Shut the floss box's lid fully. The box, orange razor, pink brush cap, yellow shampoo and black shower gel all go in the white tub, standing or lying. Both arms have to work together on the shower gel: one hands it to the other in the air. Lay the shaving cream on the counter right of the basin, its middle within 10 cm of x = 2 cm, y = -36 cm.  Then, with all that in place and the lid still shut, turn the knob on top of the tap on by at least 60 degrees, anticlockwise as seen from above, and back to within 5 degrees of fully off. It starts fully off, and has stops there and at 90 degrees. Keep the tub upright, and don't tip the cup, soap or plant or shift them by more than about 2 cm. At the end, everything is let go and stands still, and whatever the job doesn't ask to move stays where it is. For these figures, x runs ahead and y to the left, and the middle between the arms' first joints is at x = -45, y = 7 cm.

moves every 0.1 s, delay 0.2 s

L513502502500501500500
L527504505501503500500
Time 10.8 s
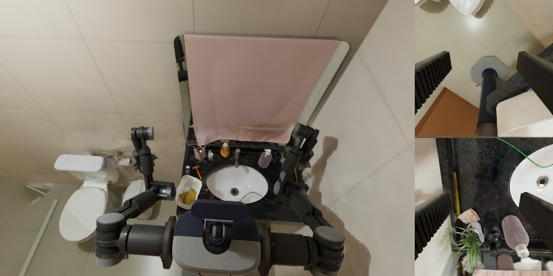C555 R617791393502600497400502503074e590772359 L406807404499600494579505561074e426784361

L547507508501505499486
L560509510501505499487
L568509509501506499480
L571510509501507498491e510502495
L569510509501508499484
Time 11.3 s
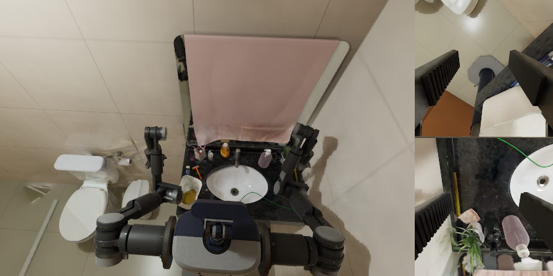C555 R617791393502600497400502504074e590772359 L425810409498600495581504558057e435783359

L567510508501508500490
L567515507502507499488
L564520506502507499495
L558528504501506500500e499499503
L552532504502506500500e499499502
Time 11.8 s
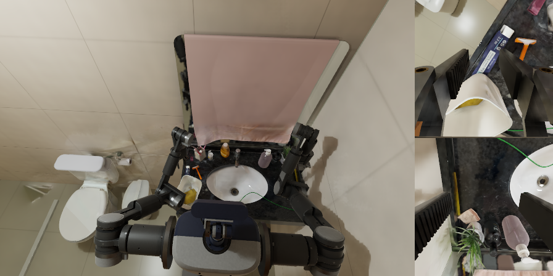C555 R617791393502600497400502503074e590772359 L459816415499600498587501549035e438782359

L537526502501505500500
L525519500500503500500
L515509499e497499503
L507502498e495500503
hold
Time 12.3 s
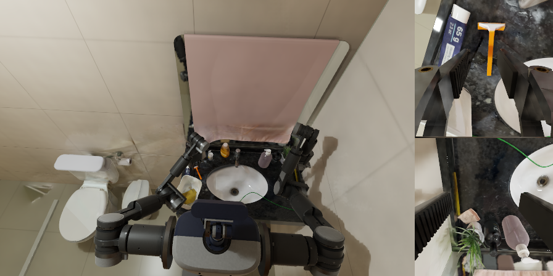C555 R617791393502600497400502503074e590772359 L479829418499600500590501543033e439781360

L504500499
L504500499
L504500499
L503500499
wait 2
L502509499
L504518498
L504528497e485508500
L503533497e480508502
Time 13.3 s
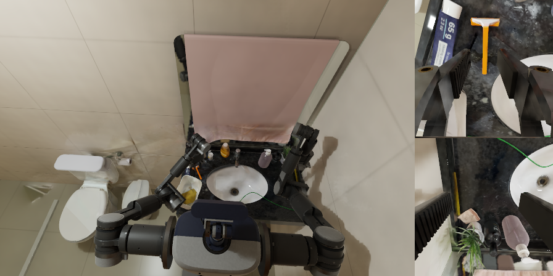C555 R617791393502600497400502503074e590772359 L481831418500600501590500543033e437782360

L496527500
L497519500
L499512499e486500506
L499510499e482498509
L495505503501501501467
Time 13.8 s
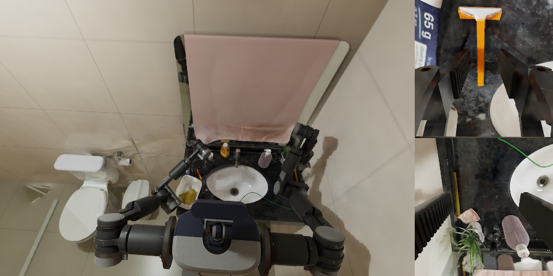C555 R617791393502600497400502503074e590772359 L483843417501600500590499543033e432785360

L497501502500500500467
L500500500500500500480
Le493497505
Le493497505
L497500502500500501494
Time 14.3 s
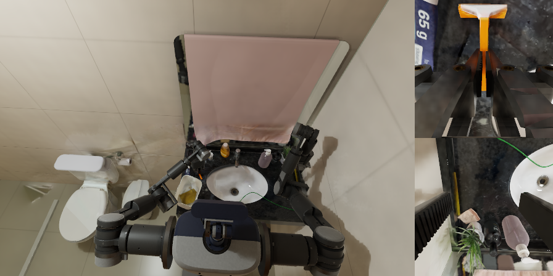C555 R617791393502600497400502503074e590772359 L482845417500600500591500542005e428784362

L500500500500500500494
L501500499500500500494
hold
hold
hold
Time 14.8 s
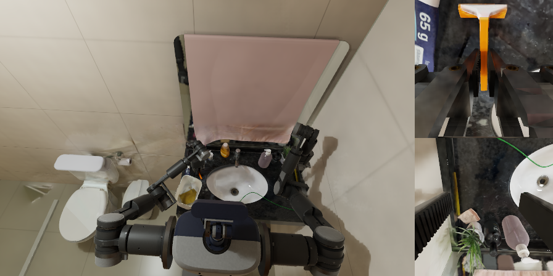C555 R617791393502600497400502503074e590772359 L482845417500600500591500543007e427783363

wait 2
L499487500500502500493
L499473500499504501493
L496451498498514504493
L494435496496523506493e502456531
L490432487496526507493e499457530
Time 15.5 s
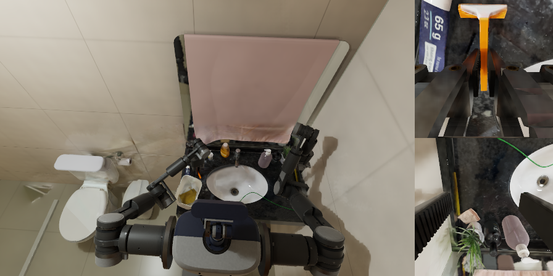C555 R617791393502600497400502503074e590772359 L480838416497600498593503537008e427780366

L482435479497527508493
L478452461496528507493
L475466449496528507493
L475493444497527507493
L476514444497525507493e487526488
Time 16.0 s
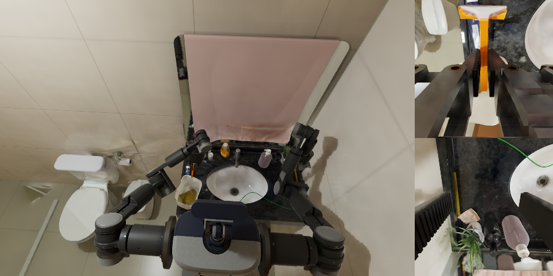C555 R617791393502600497400502503074e590772359 L473808401482598493598517488008e427767374

L482542459498514504493e478532484
L489561478500504501493
L492561485
L492554488500501502493
L494537493e497528475
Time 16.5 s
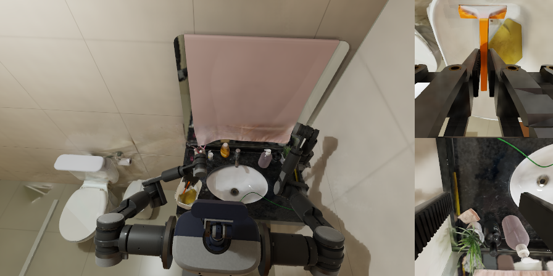C555 R617791393502600497400502503074e590772359 L465823381474597497590523462008e420780367

L496523496e505525475
L502512494
L501504497
hold
hold
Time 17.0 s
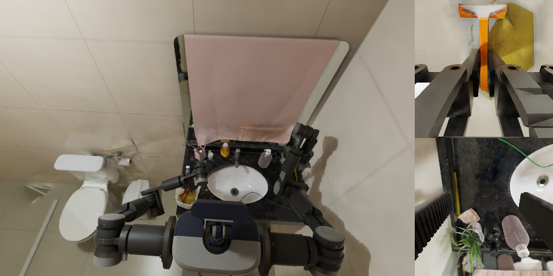C555 R617791393502600497400502503074e590772359 L463837379472596498589525461008e418790359

hold
L500500500500500500514
L500500500500500500511
L500500500500500500509
hold
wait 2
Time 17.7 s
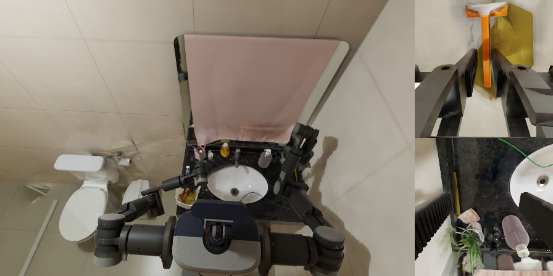C555 R617791393502600497400502503074e590772359 L463837379472596498589525461016e418790359

L500487500
L500474500
L503455502
L503441503499500499500e528482510
L506443514497513499506e521470520
L507450522495525499506
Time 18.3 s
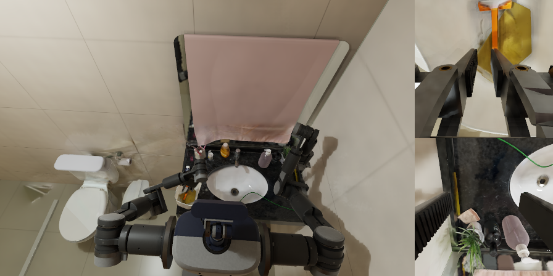C555 R617791393502600497400502503074e590772359 L462824378471596496588525461016e421786362

L502471531496534499511
L501491535495540499509
L496499536495542501513
L496499536496542500509
L496500536496541499513
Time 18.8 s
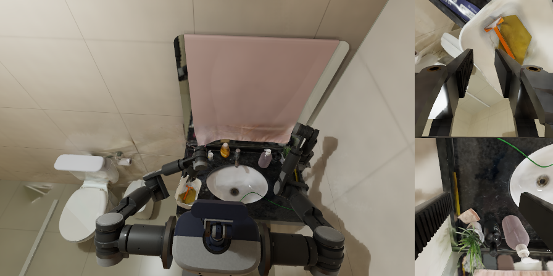C555 R617791393502600497400502503074e590772359 L465809391474596502551516415028e422770374

L496500535496542500509e482492506
L496503533496542500512e485501501
L500509527495541499508
L497513527495542500509
L495516526496542500506e479506497
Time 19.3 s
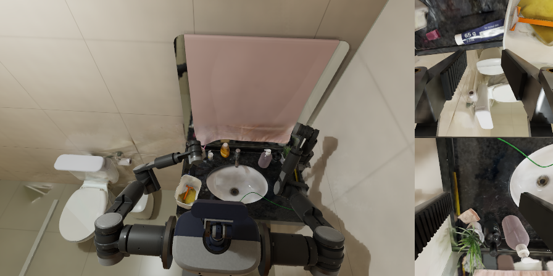C555 R617791393502600497400502503074e590772359 L464810408482598512470506405044e410763379

L495521523497542500506e483516492
L499527517496541499500
L497527516496539500500
L495526517496537501500e490511494
L495519513497528501500e500517491
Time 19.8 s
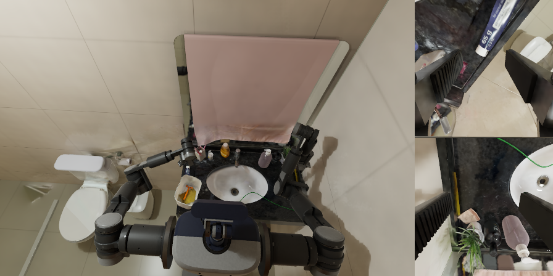C555 R617791393502600497400502503074e590772359 L464820420495599514410502457051e399764378

L500515506498517500500
L501507503499508500500
L499502501e502504498
Le503505498
hold
